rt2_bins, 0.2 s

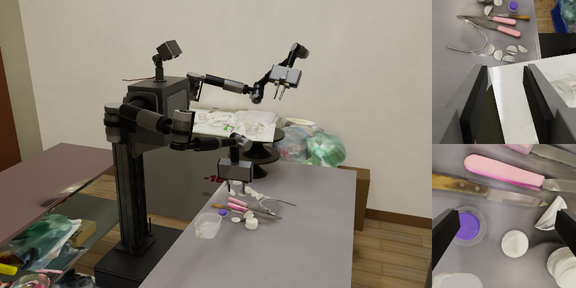R 447 -135 124, -3 26 -97, 100 7 -1, 62. L 539 264 488, -16 -57 -80, -99 7 14, 22. Camera 910 -1675 941, -32 88 -34, 94 34 0

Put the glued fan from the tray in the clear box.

0 128 145 138 134 128 128 64 128 128 128 128 128 128 185
